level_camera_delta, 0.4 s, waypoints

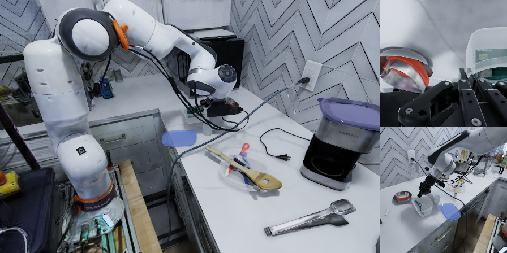R 89 468 859, -9 74 66, -99 1 -14, 8. Camera 544, -2 56 83, 100 4 0

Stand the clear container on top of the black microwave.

R496424485500501502493
